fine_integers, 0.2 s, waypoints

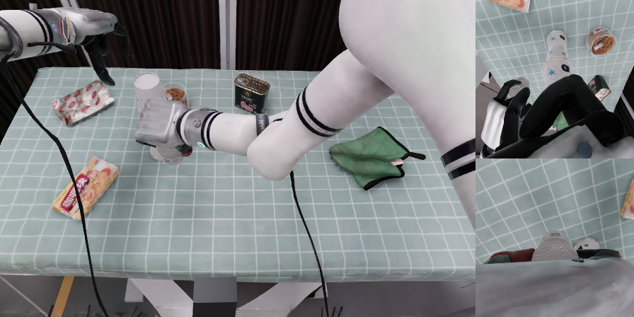R 398 118 175, 3 -2 -100, 30 95 -1, 48, tips -16 94 122, -27 134 144, -26 81 86, -46 82 82, -62 81 71. L 512 222 280, -4 -36 -93, 99 -11 0, 75, tips 10 84 132, 23 146 147, 27 81 88, 40 86 67, 56 85 55. Camera 20 -17 707, 56 0 -83, 3 -100 2
39784,11775,17463,4792,30763,-168,4776,-1602,9420,12170,-2692,13400,14370,-2557,8134,8619,-4569,8209,8200,-6157,8125,7077,51169,22199,27964,21322,19103,-3976,7519,973,8388,13237,2280,14602,14670,2692,8108,8777,3962,8553,6708,5551,8524,5451

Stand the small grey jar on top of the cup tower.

41306,12611,20067,4953,30596,-100,4251,-1612,9388,12211,-2692,13409,14371,-2557,8134,8619,-4569,8209,8200,-6156,8125,7075,51238,23199,28065,21278,19132,-3922,8208,973,8392,13233,2284,14576,14670,2692,8108,8777,3962,8554,6707,5551,8525,5451
